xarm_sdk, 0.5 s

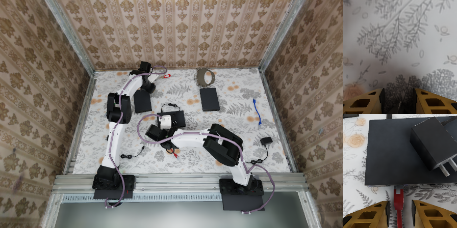R 273 64 47, 67 8 -74, 12 -99 0, 24. L 582 190 16, 39 -7 -92, -51 -85 -15, 29. Camera -161 -9 975, 50 5 -86, 4 -100 -3
right.set_servo_cartesian([273.3, 63.8, 47.2, -179.7, -42.4, 6.5])
right.set_gripper_position(220)
left.set_servo_cartesian([581.6, 189.6, 16.3, -170.6, -21.6, -34.5])
left.set_gripper_position(267)

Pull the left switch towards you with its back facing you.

right.set_servo_cartesian([273.3, 63.8, 47.3, -179.5, -42.5, 6.4])
right.set_gripper_position(226)
left.set_servo_cartesian([541.3, 256.5, 33.5, -176.0, -13.8, -12.6])
left.set_gripper_position(271)
